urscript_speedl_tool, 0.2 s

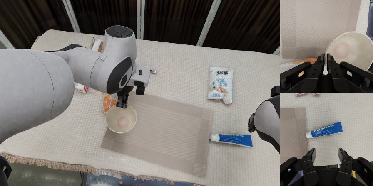R 401 648 185, 0 100 0, 95 0 -30, 50. L -60 707 310, -3 98 -18, -16 -19 -97, 5. Camera 870, 0 89 45, 100 0 0

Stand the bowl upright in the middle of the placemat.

speedl(in_tool([-0.006, -0.002, -0.004, 0.00, 0.00, 0.00]), a=5) # right
rq_move(104) # right
speedl(in_tool([0.107, -0.008, 0.000, 0.00, 0.00, 0.00]), a=5) # left
rq_move(254) # left
